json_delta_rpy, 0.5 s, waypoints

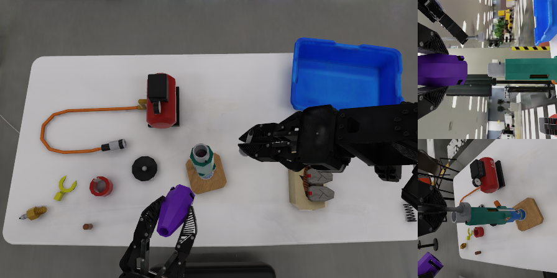R 426 -66 374, 15 66 -73, -98 21 -2, 7. L 322 57 365, 94 -33 0, 33 94 0, 44. Camera 302 -1 849, 27 1 -96, 0 -100 -1

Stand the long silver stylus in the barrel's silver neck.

{"right": {"position": {"x": 1.8, "y": 82.2, "z": -2.3}, "rotation": {"roll": 1.0, "pitch": 0.1, "yaw": 13.7}, "grip": 0.00}, "left": {"position": {"x": 0.0, "y": 0.1, "z": 0.0}, "grip": 0.32}}
